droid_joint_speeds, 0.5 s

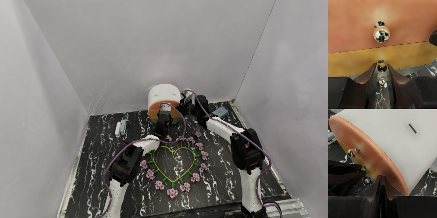R joints 17 122 94 16 -23 -3, 577 -59 207, 74 64 -20, 65 -76 -2, 0. L joints -32 130 90 32 -23 -3, 572 10 149, 98 -17 -13, -17 -99 0, 15. Camera -93 58 892, 69 -4 -72, -8 -100 -3

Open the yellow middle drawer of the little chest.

[0.00, 0.01, 0.00, 0.00, 0.00, 0.00, 1.00, -0.09, -0.25, -0.44, 0.19, -0.09, -0.02, 1.00]
